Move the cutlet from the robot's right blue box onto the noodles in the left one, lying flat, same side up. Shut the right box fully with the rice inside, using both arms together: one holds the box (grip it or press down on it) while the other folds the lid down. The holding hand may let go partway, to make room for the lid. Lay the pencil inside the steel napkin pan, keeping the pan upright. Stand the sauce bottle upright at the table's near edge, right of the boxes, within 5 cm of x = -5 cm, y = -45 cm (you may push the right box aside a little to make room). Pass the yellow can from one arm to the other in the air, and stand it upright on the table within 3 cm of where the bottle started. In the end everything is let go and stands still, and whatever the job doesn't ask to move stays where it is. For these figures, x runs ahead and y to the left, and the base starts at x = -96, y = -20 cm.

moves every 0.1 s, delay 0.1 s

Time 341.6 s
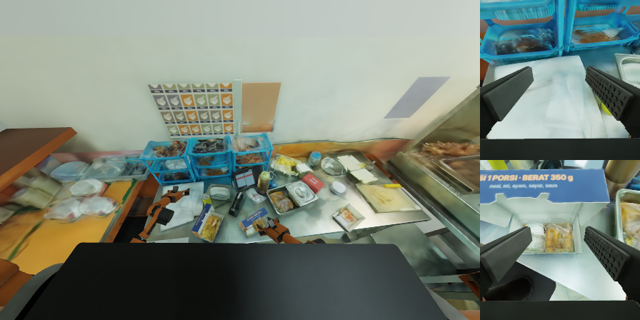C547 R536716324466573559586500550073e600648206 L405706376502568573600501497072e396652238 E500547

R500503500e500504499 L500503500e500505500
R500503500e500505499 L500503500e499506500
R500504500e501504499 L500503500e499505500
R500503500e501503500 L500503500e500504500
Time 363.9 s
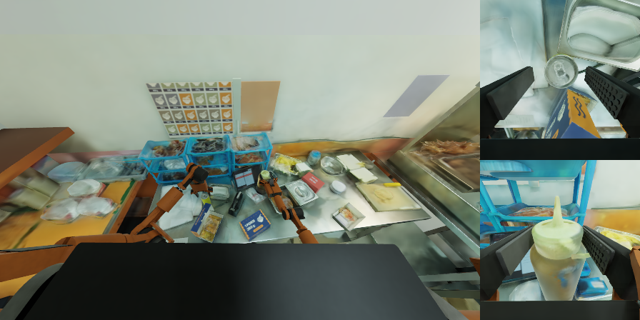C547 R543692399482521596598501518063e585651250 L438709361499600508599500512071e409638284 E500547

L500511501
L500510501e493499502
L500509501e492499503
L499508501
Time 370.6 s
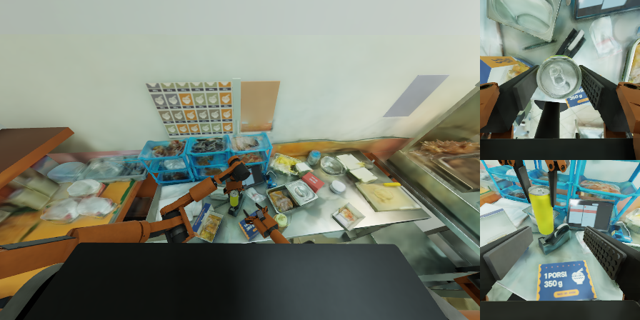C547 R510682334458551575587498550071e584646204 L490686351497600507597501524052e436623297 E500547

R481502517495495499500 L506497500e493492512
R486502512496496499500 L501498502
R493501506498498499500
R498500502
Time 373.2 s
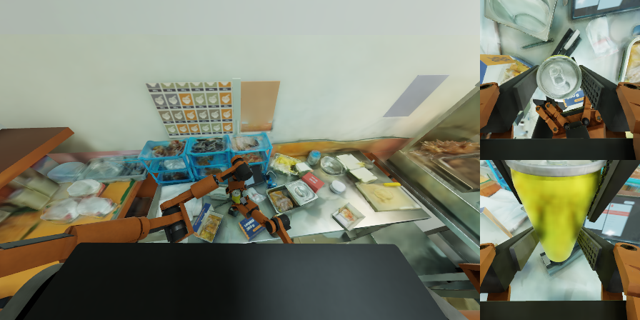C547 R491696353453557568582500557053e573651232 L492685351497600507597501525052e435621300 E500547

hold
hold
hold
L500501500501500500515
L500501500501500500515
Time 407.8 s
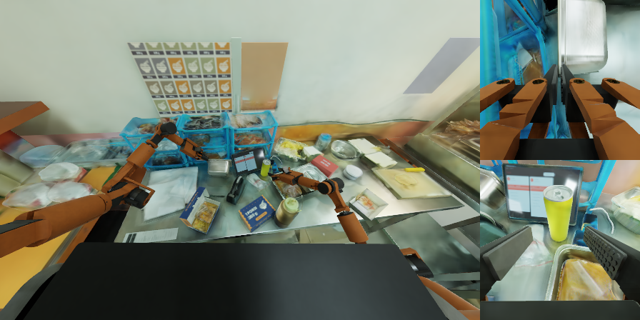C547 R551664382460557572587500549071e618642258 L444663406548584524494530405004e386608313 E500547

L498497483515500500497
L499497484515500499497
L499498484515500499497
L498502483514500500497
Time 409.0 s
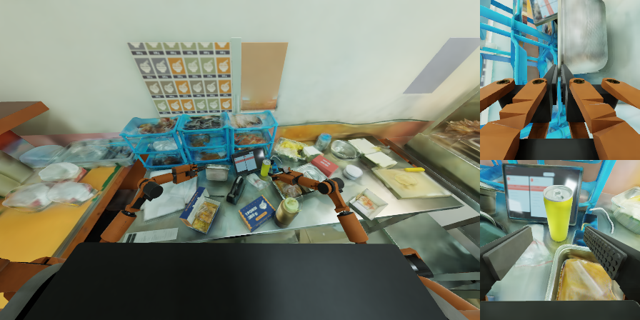C547 R551664382460557572587500549071e618642258 L442661386552548571495584446004e375643257 E500547

L498507484514500499497
L498507484515500499497
L498508485515500499497
L499509486514500498497
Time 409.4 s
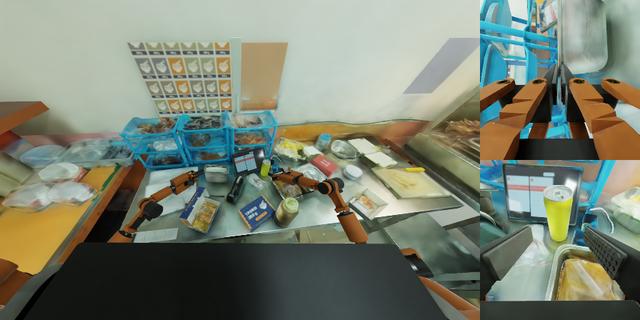C547 R551664382460557572587500549071e618642258 L441663380553530580497594467004e373645241 E500547

L498509488511500499497
L498508489510500499497
L499506491509500499497
L499506493507500500497
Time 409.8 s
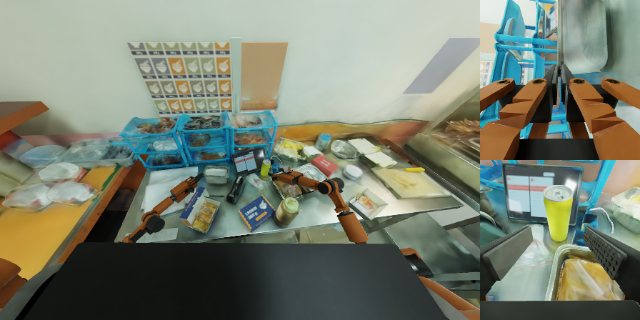C547 R551664382460557572587500549071e618642258 L441665376553514583498599484004e367643235 E500547

L500504494506500500497
L499504495506500499497
L499503496505500500497
L500503497504500500497
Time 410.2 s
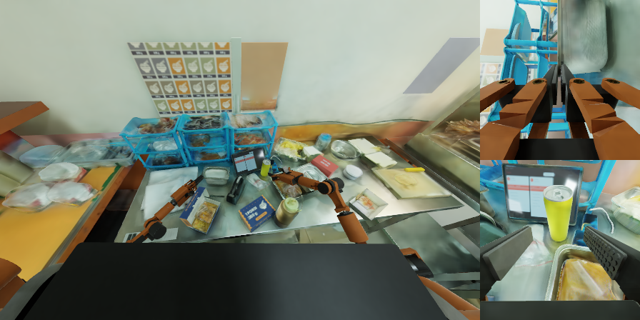C547 R551664382460557572587500549071e618642258 L440667373553506584499600493004e364642235 E500547

L500502498
hold
hold
hold
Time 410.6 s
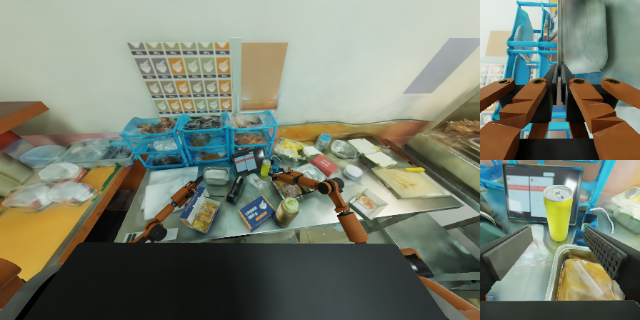C547 R551664382460557572587500549071e618642258 L440668373553504585500600496004e364642235 E500547

L500500500500500500523
L500500500500500500523
L500501500500500500519
hold
hold
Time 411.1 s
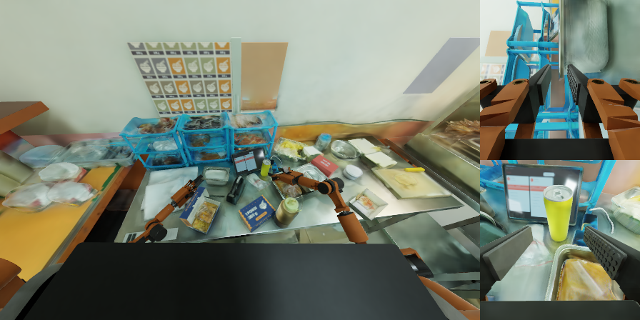C547 R551664382460557572587500549071e618642258 L440668373553504585500600496024e364641235 E500547

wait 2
L498502496
L496504493
L491503486
L487500479
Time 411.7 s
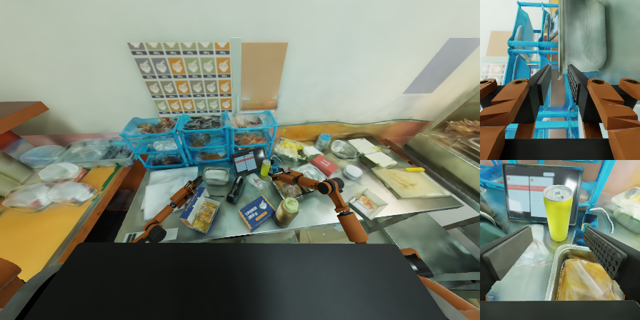C547 R551664382460557572587500549071e618642258 L439668371553504584500600496024e363641233 E500547

L492497484490501503500
L496494492481501506500
L500490497477501506500
L503490500475502507500
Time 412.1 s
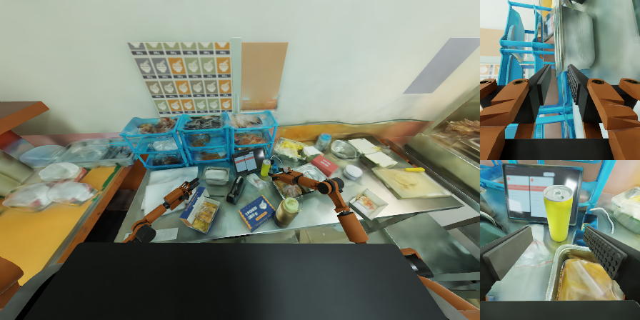C547 R551664382460557572587500549071e618642258 L436666365554522581494597477024e360639228 E500547

L505486503476501508500e462483558
L506486504476500508500
L506486507475500512500e396390645
L502484508472499515500e438395644
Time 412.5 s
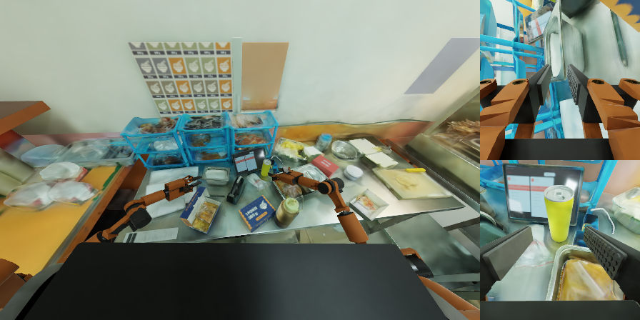C547 R551664382460557572587500549071e618642258 L442662365554551567488584447024e352632249 E500547

L496484510472496518500e490422622
L506482511476496515500
L525489502477495510500
L528490501479493511500e568496559
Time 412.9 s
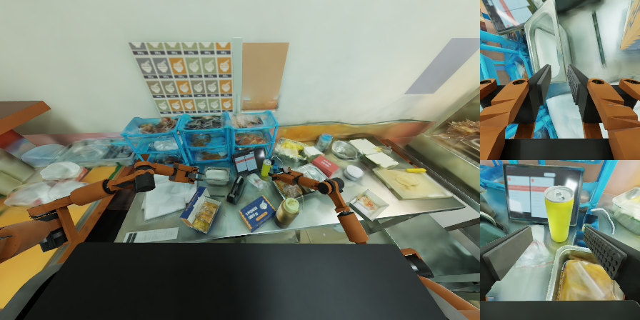C547 R551664382460557572587500548071e618642258 L445658367536583542476552418024e349605295 E500547

L532497494480492512500e580505548
L536502487480490511500
L531509482482490511500
L528514478484490511500e573509514
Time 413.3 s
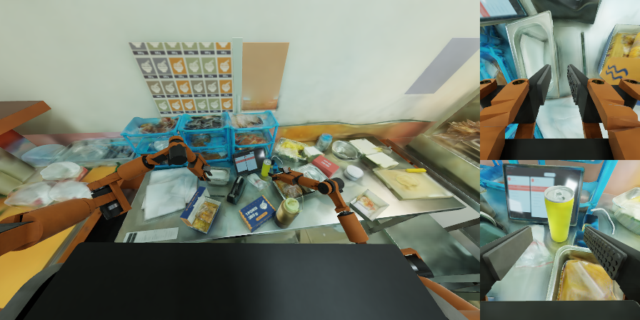C547 R551664382460557572587500548071e618642258 L457658364516597519483521404024e378604314 E500547

L518517478488491509500e558520499
L511518479491493506500
L506515484494495504500
L504511488496496503500e521514492
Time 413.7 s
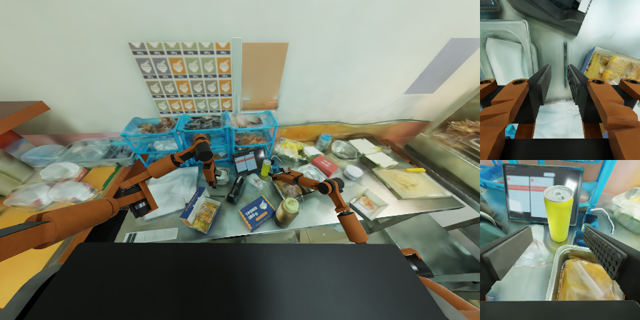C547 R551664382460557572587500548071e618642258 L463664355503600503494504400024e399608316 E500547

L502506494497498502500e516512492
L502503497
hold
hold
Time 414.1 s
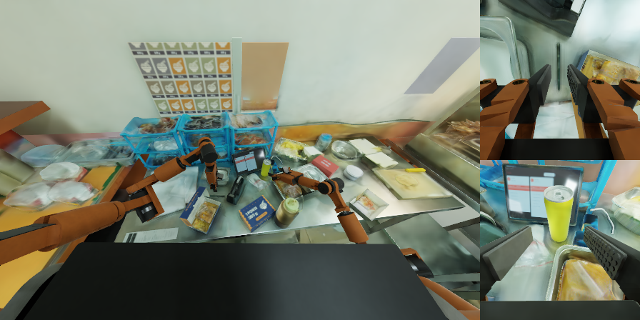C547 R551664382460557572587500548071e618642258 L464667352500600499497499400024e404611314 E500547

hold
L499511501501499500500
L498522502
L498527500
L499527500e508519485
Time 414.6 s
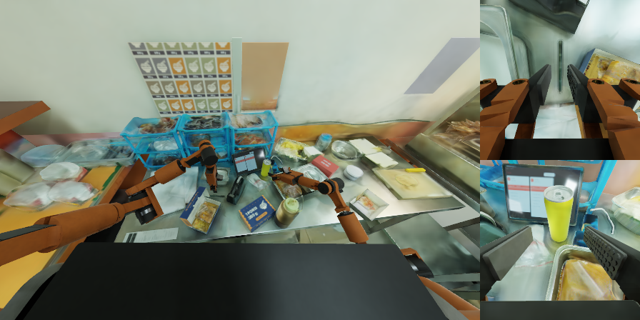C547 R551664382460557572587500548071e618642258 L463672353500600501498501400024e403613312 E500547

L499525500e511520484
L501522498
L500518499
L500515500
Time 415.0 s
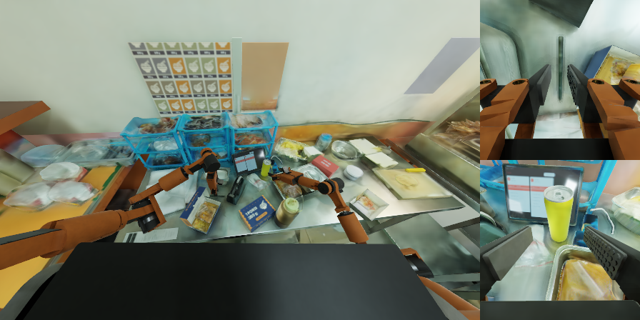C547 R551664382460557572587500548071e618642258 L463682353500600500498500400024e405619307 E500547

L500511500e507508492
L500510500e508509492
L501506499
L500502500
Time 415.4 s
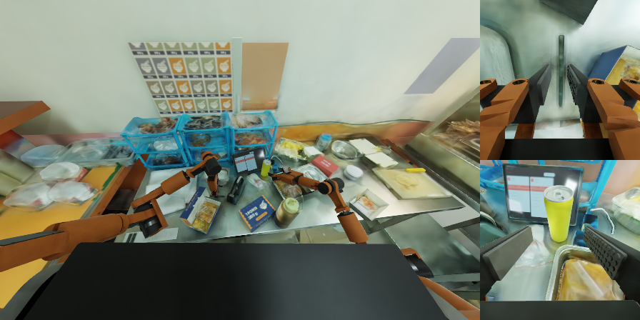C547 R551664382460557572587500548071e618642258 L463686353500600501498501400024e406622305 E500547

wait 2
L500502500
L500504500
L500505500
L500504499
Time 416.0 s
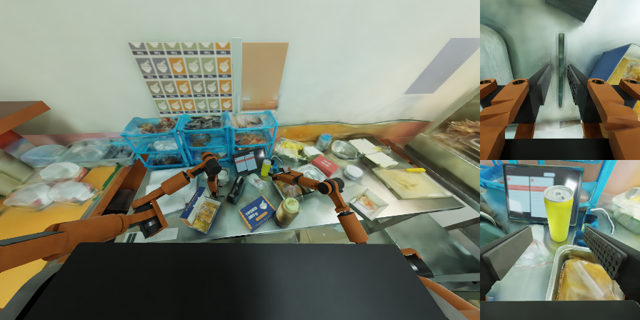C547 R551664382460557572587500548071e618642258 L463687353500600500498500400024e407622304 E500547

L500504499
L500505500e506504496
L501505500e507504496
L501504499
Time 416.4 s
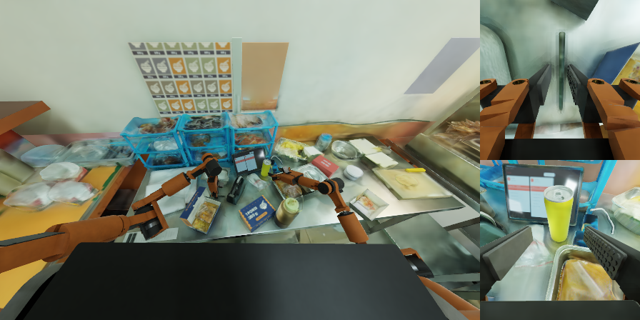C547 R551664382460557572587500548071e618642258 L463689353500600501498501400024e407623303 E500547

L500504500
L500504500499499500500
L500500500500500500500
L500500500
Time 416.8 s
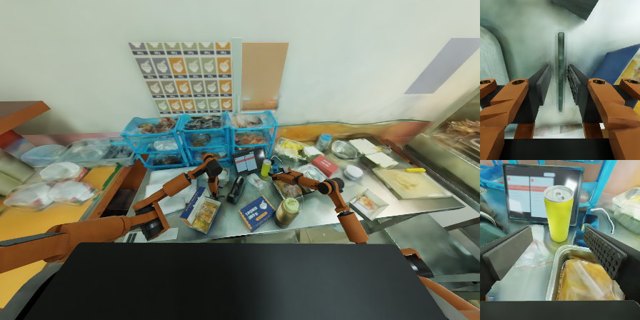C547 R551664382460557572587500548071e618642258 L463690353500600500497500400025e408624303 E500547

L499502499
hold
hold
L500501500499499500474
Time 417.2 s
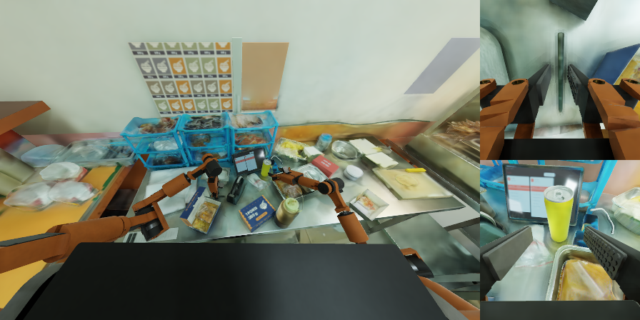C547 R551664382460557572587500548071e618642258 L463689353500600500497500400025e408624303 E500547

L501501500499499500474
L501500501500500500485
L500500500500500500504 B500500500
L500500500500500500500
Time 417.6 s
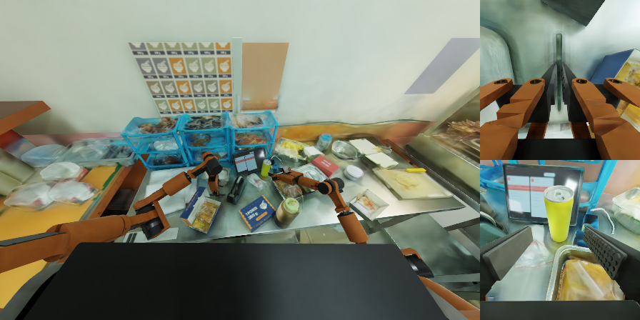C547 R551664382460557572587500548071e618642258 L464688354500600500499500400007e408623303 E500547

L501496501
L501498501
hold
hold
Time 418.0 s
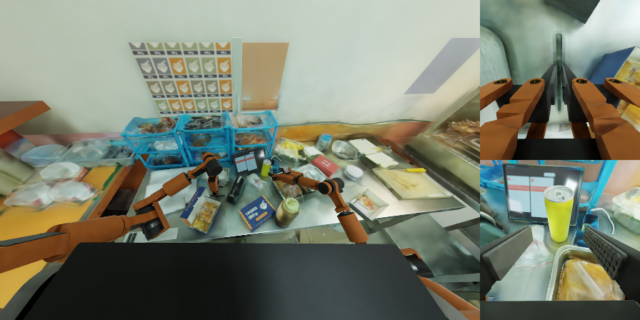C547 R551664382460557572587500548071e618642258 L463688353500600500498500400007e408623303 E500547

L500488500
L500476500
L500467504501500500500
L501462507502499500500
L503458523505498500500
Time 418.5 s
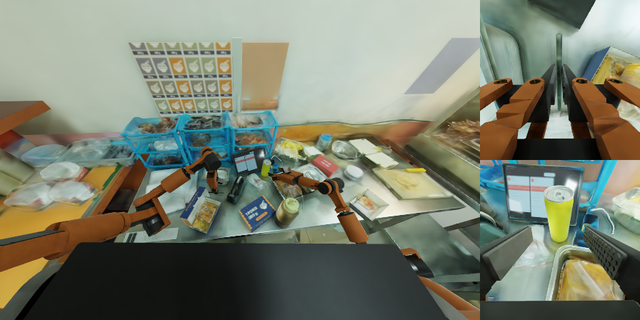C547 R551664382460557572587500548071e618642258 L463677354500600501499501400007e409620306 E500547

L505457536508497500500
L505467541508497500500
L505479542507497500500
L504490536505497500500
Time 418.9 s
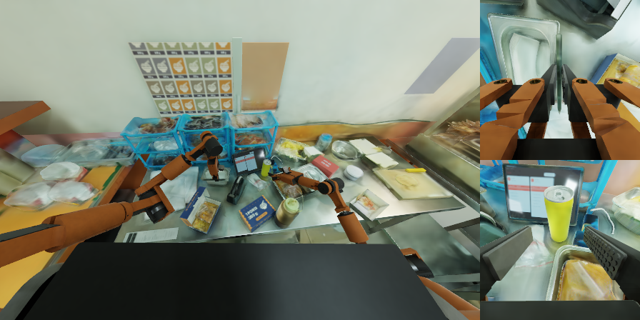C547 R551664382460557572587500548071e618642258 L465662368499599510504510401007e412611313 E500547

L504496529504498500500e500482512
L502499521504499500500e498487509
L501500517503499501500
L501501509
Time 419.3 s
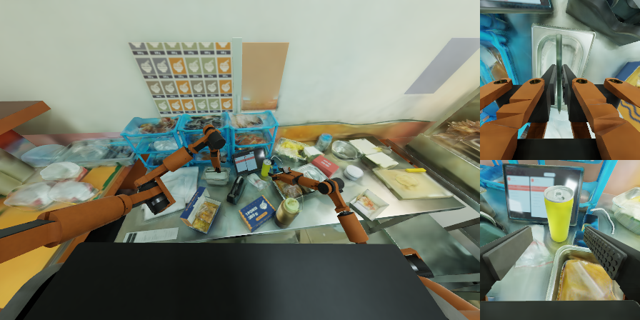C547 R551664382460557572587500548071e618642258 L467660379499599516506516402007e413604318 E500547

hold
hold
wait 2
L501508501500501499500
L502515503
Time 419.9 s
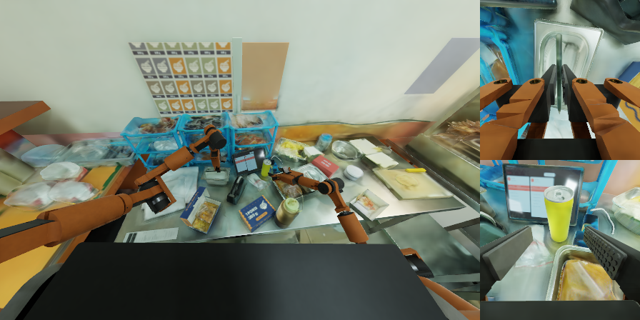C547 R551664382460557572587500548071e618642258 L467661381499599517507517402007e414604318 E500547

L501517503501501500500
L501516502
L500515501
L500515500
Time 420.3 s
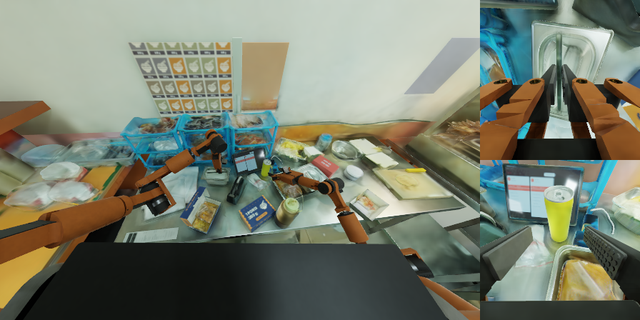C547 R551664382460557572587500548071e618642258 L468667382500598518506518402007e414606317 E500547

L500516499
L500518500
L500517500
L500515499
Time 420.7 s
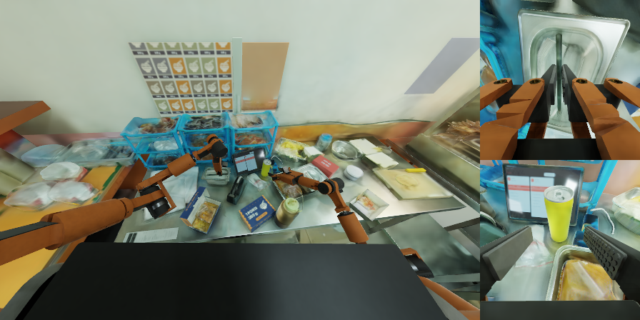C547 R551664382460557572587500548071e618642258 L468673383499598518506518402007e414608315 E500547

L500513499
L501513499
L500500500500500500500
L500500500500500500500
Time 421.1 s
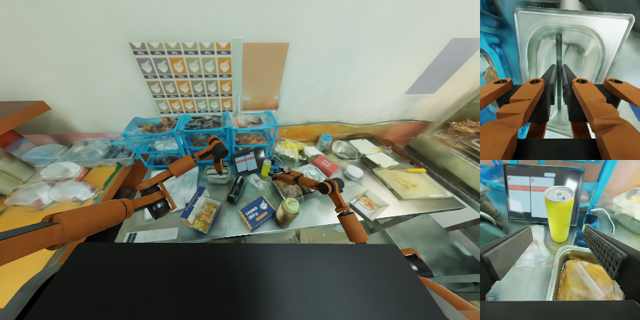C547 R551664382460557572587500548071e618642258 L469673385500598521505521402007e415608315 E500547

L489516492496499502500
L496503496
L498501497
L500500499
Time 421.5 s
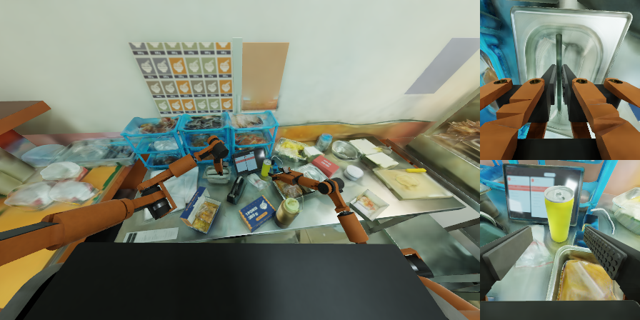C547 R551664382460557572587500548071e618642258 L469674384500598520505520402007e415608315 E500547

L500500499
L500499499
hold
hold
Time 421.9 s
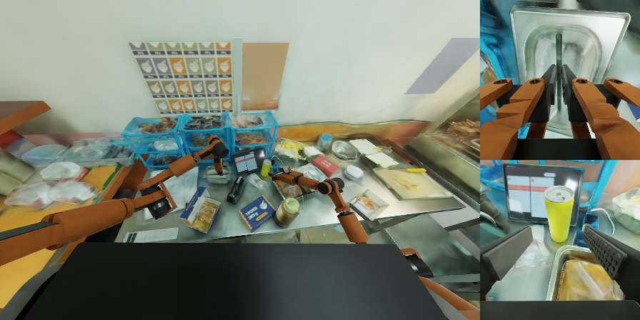C547 R551664382460557572587500548071e618642258 L469674384499598520505520402007e415608315 E500547

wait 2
L500500498500500500509
L500499496500500500509
L500496496500500500507
L500492497
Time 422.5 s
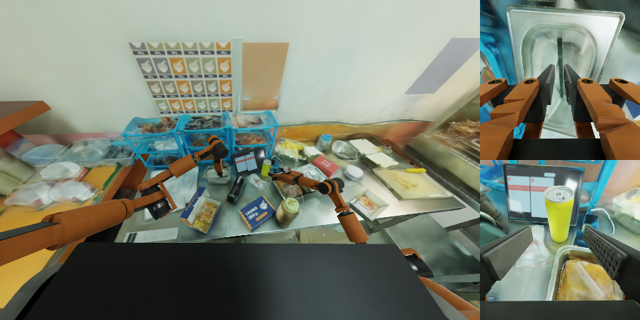C547 R551664382460557572587500548071e618642258 L468674383499598519505519402013e415608315 E500547

L500484497
L500478496
L500473496
L501471495
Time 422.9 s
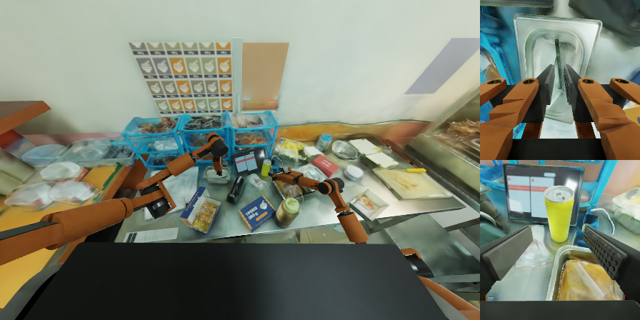C547 R551664382460557572587500548071e618642258 L468667380499598518505518402014e414607316 E500547

L501472496
L500474496
L501479496
L501484498
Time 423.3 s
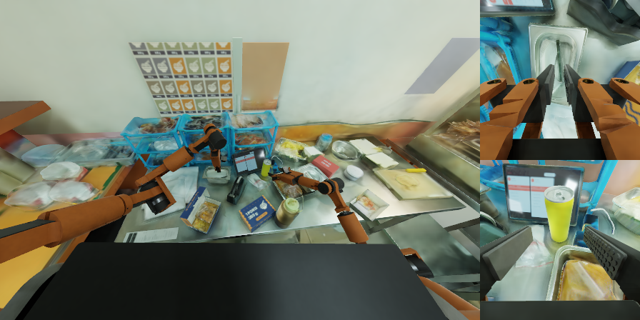C547 R551664382460557572587500548071e618642258 L467656378498598518505519402014e414604318 E500547

L500492499e495495504
L500498500e494497503
hold
hold
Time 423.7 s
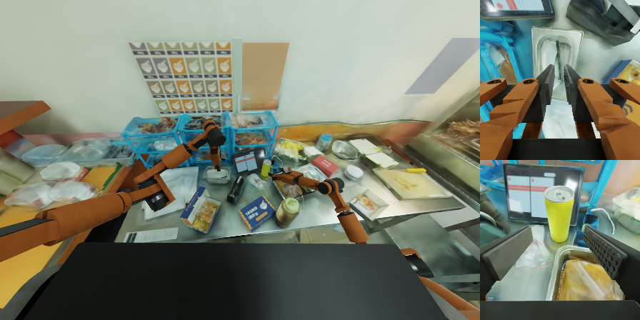C547 R551664382460557572587500548071e618642258 L468653377498598518505518402014e413602319 E500547

hold
hold
L497507510499503496540
L494515519497505493540
L491519524495505492534
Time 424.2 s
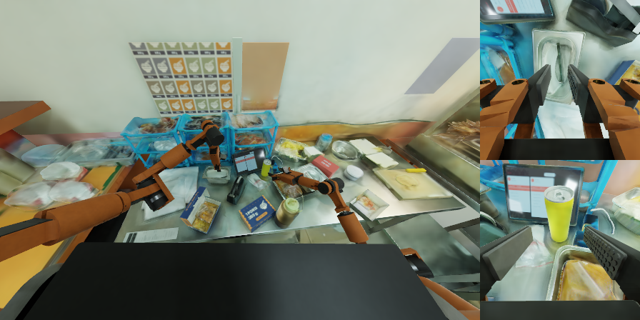C547 R551664382460557572587500548071e618642258 L467655380503599517503517401035e412601319 E500547

L493519524495506492515
L493519522496505492505
L495519520496505492500
L497518513498503496500
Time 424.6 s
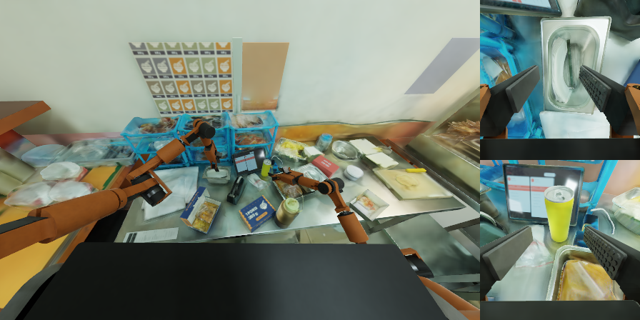C547 R551664382460557572587500548071e618642258 L464663390515598509495510401058e408599321 E500547

L499516507
L500515503
L499514501
L500512501
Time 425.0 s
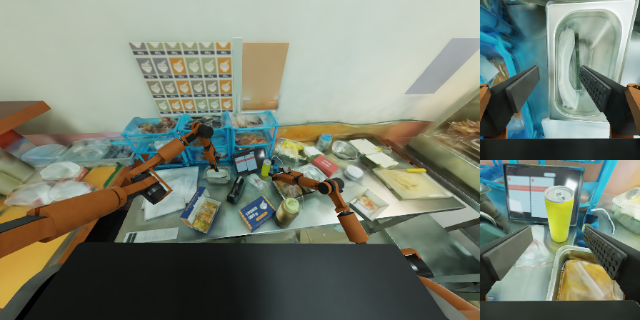C547 R551664382460557572587500548071e618642258 L463669393518598508495509401058e409598321 E500547

L500510500
L500506500e497498501
L500502500e496497502
hold
